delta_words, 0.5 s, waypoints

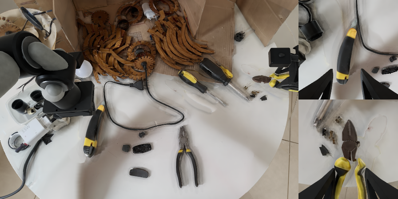R 359 552 296, -26 96 12, 12 -9 99, 42. L -162 508 186, 12 99 0, 99 -12 3, 39. Camera 603, -1 92 39, 100 1 0

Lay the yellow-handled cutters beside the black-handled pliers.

R left 82 up 4 near 71 tipnear 7 cw 32 tipleft 3 close 42 L right 0 open 1
